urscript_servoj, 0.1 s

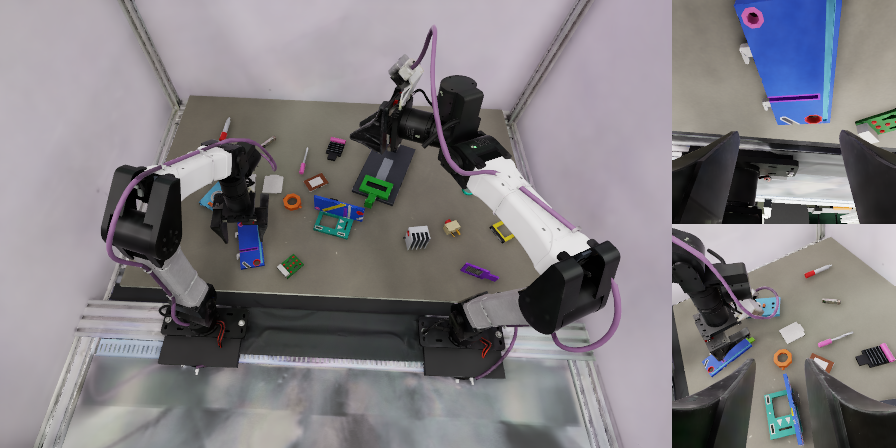R joints 25 76 72 -7 -39 1, 325 -39 346, 42 89 -16, 88 -45 -16, 40. L joints -14 95 61 -63 0 -21, 211 241 62, -12 3 -99, 11 -99 -4, 83. Camera -192 -1 869, 49 1 -87, 4 -100 2
servoj([0.4376, 1.3336, 1.2563, -0.1211, -0.6787, 0.0121]) # right
rq_move(139) # right
servoj([-0.2459, 1.6613, 1.0684, -1.0910, -0.0036, -0.3673]) # left
rq_move(13) # left

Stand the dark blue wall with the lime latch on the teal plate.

servoj([0.4376, 1.3338, 1.2563, -0.1224, -0.6787, 0.0121]) # right
rq_move(138) # right
servoj([-0.2170, 1.6490, 1.0769, -0.9867, -0.0121, -0.4233]) # left
